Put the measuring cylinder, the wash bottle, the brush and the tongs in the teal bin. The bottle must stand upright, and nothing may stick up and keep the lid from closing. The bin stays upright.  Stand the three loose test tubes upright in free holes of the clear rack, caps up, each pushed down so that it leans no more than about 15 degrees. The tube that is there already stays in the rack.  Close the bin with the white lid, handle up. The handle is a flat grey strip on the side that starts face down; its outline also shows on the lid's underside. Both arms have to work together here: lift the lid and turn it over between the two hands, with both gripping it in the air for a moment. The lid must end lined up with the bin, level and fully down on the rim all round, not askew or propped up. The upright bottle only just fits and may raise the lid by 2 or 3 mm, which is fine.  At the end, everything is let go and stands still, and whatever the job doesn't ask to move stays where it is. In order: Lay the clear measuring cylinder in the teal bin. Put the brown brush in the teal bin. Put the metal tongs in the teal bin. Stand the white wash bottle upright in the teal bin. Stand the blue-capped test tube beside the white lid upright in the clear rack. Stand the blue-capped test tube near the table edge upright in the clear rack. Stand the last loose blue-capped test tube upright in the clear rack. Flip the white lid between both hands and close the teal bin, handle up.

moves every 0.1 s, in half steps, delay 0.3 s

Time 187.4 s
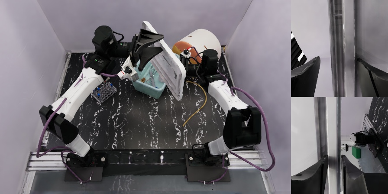C560 R520659370401508513509600504022 L514612366597489478513599508058

R506498501 L451514470
R504498502 L428520457490500500500
L407510445489498495500
L399508443484498491500
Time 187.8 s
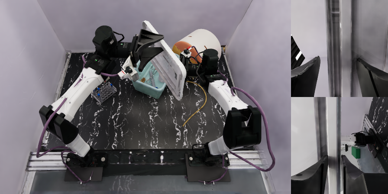C560 R521659370401508513509600505022 L514614366597490479511599505058

L405512453474498486500
L409516462464496483500
R501502504498504494490 L415518468458492480500
R502506511498508487490 L415514468457490479500
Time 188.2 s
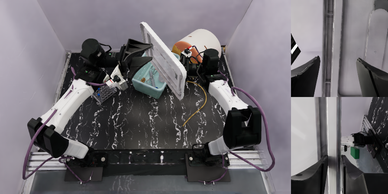C560 R521659370401508513509599506022 L502618360598487484513599498058

R503512519498516475490 L417510470454488475500
R506526527497522463490 L417510474453486474500
R508540533494526456490 L420514482452484475500
R510554532491528451490 L422518485449484474500
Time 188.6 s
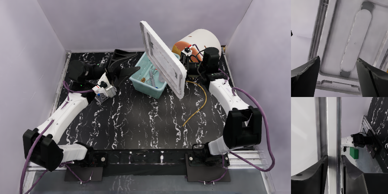C560 R521657371401509514511599508022 L491625357597478493519595477058

R512566533488530450490 L425520486449484474500
R511576531484530448490 L426524487446484474500
R507574529484528448490 L428528491446484474500
R506566527487526449490 L429530492444484475500
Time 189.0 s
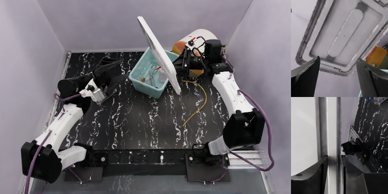C560 R522655376407523527527596511022 L479629355595469507531585458058

R507560529490524449490 L431532494444484475500
R511558527491526448490 L431536494442484474500
R512556528491526448490 L431540494442484474500
R514556527493526447490 L430544497439486474500
